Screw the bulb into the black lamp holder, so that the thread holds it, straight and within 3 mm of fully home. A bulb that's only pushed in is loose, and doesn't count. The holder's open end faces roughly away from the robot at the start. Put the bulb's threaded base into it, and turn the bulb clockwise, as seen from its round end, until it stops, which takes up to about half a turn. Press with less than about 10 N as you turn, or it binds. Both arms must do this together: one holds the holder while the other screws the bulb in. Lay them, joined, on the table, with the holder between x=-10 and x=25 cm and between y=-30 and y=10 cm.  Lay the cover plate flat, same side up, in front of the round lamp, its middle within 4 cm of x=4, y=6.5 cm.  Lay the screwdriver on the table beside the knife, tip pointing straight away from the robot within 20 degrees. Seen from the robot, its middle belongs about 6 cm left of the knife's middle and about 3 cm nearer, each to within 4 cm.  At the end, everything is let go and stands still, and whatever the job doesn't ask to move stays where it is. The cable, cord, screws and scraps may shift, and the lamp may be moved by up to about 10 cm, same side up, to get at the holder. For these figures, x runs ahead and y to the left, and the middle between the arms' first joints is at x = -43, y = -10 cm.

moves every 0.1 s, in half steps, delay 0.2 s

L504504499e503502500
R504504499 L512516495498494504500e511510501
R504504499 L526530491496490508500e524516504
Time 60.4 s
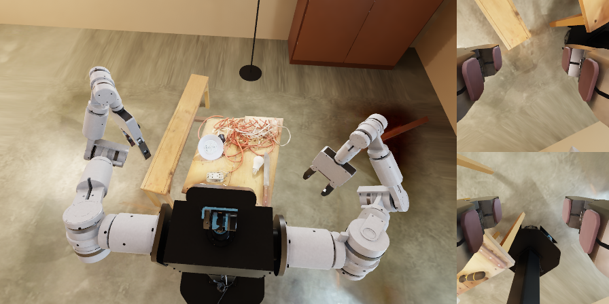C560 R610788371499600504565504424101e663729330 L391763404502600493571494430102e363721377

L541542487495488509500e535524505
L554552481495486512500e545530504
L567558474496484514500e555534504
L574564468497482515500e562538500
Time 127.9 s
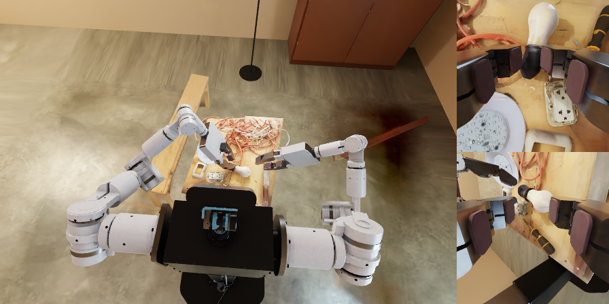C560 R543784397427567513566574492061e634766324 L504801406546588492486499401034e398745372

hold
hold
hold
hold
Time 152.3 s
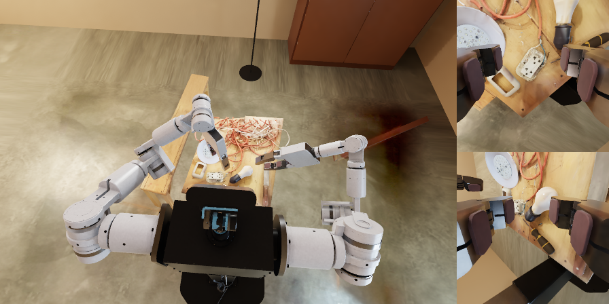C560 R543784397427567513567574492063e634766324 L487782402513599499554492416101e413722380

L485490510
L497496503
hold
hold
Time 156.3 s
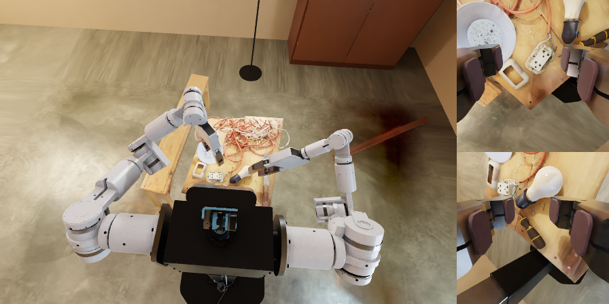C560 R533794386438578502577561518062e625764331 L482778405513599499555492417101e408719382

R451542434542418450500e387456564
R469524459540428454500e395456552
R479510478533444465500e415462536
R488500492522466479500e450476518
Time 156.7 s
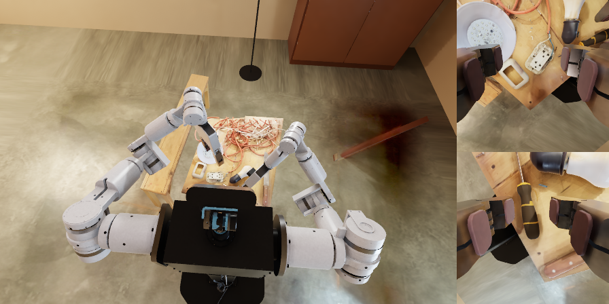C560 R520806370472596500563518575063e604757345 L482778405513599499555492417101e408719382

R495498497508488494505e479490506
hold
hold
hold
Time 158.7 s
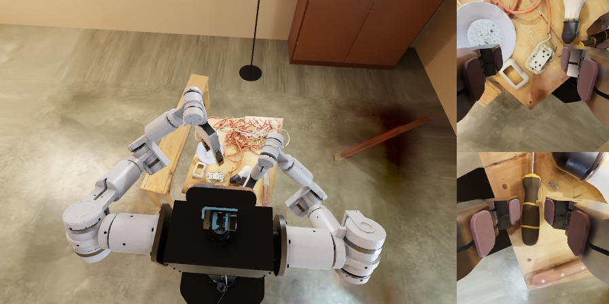C560 R518814367485598509550500587051e596756346 L482778405513599499555492417101e408719382

R502504499
R502504499
R500504500500500500505
hold
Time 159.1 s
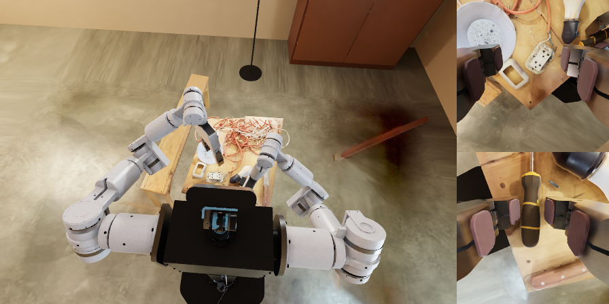C560 R518815368485599508550500587050e597756346 L482778405513599499555492417101e408719382

R500504500
R500504500
R500504500
hold
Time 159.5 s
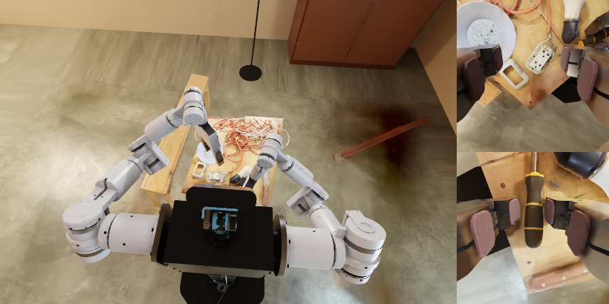C560 R518816368485599508550500587050e597756346 L482778405513599499555492417101e408719382

R500504500
R503506500
R500500500
hold
R502492499
R506482498
R503478497
R500486500500500500505
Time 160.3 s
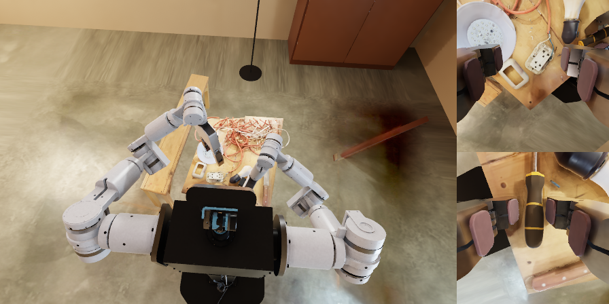C560 R519815367486599508550500587049e597756346 L482778405513599499555492417101e408719382

R500498503
R497502503501500502500
R498504501
R501504502
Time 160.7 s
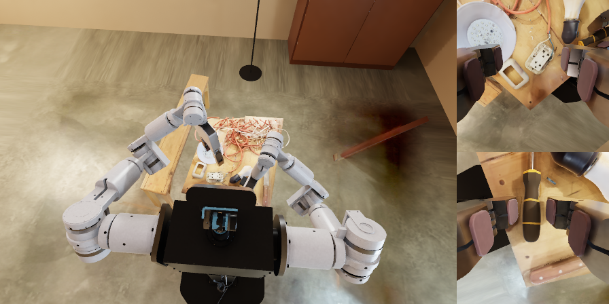C560 R520813368486599509550500587051e597755347 L482778405513599499555492417101e408719382

R500504500500502500505
hold
R500504500
R500504500
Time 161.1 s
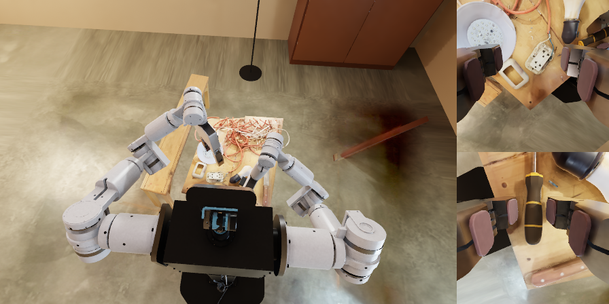C560 R519814367485598509550500587052e597755347 L482778405513599499555492417101e408719382

R500504500500500500505
hold
R500504500
R500504500
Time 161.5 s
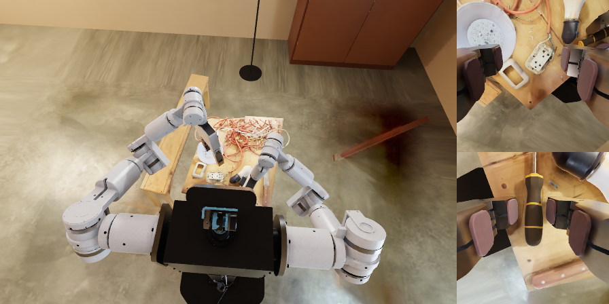C560 R518814368485598509550500587053e597756346 L482778405513599499555492417101e408719382

R500504500
hold
R502504499
hold
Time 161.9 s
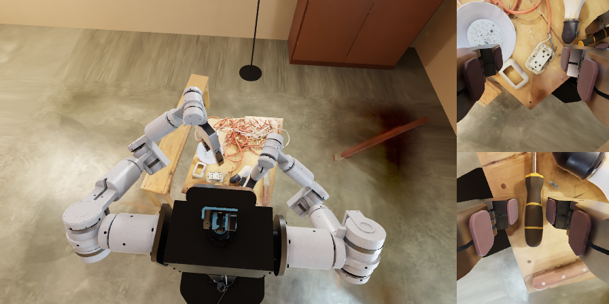C560 R518815368485598509550500586053e598756346 L482778405513599499555492417101e408719382

R500504500e508494504
R500504500500500500505e508494504
R501504502
hold
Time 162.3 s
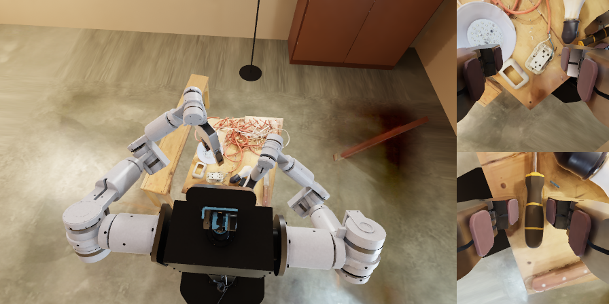C560 R518816367484598509550500587051e598756346 L482778405513599499555492417101e408719382

R501502502500500500478
R500502500500500500477
R502500499500500500505
hold
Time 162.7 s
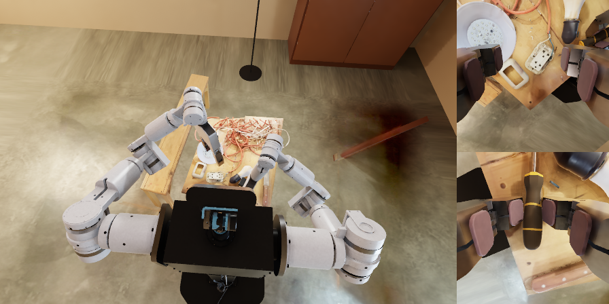C560 R518816368484598509550500587029e599756346 L482778405513599499555492417101e408719382

hold
hold
hold
hold
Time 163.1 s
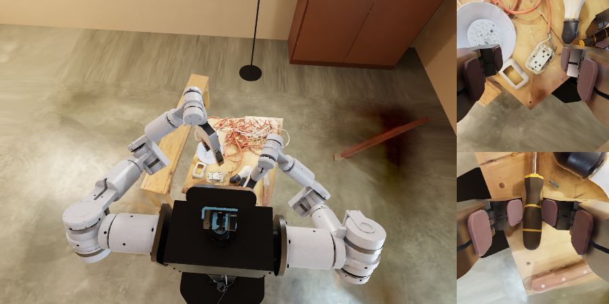C560 R518816368485598509550500587026e599756346 L482778405513599499555492417101e408719382

hold
R500492500
R500484500
R498490501
R498490501
R500484500
R500480500
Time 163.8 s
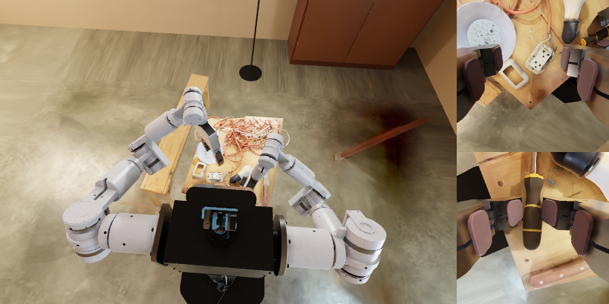C560 R519815368485598509550499586026e599755347 L482778405513599499555492417101e408719382

R498480501
R498480501
R498482501
R498486501
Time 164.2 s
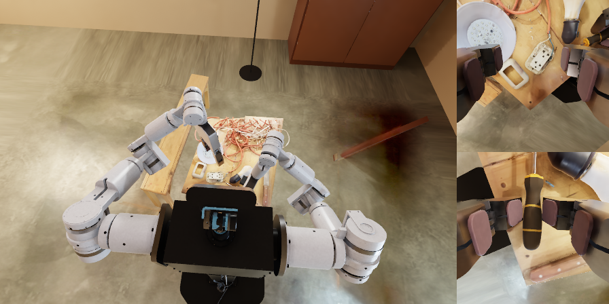C560 R519811368485598509550499586026e598753349 L482778405513599499555492417101e408719382

R500484500
R500482500
R498482501
R498482501
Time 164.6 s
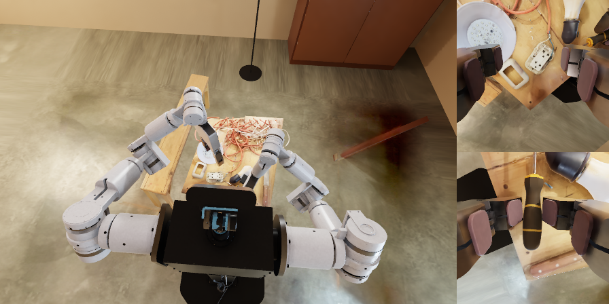C560 R519807368485598509550499587026e596751350 L482778405513599499555492417101e408719382

R498480501
R500480500
R500486500
R498494501
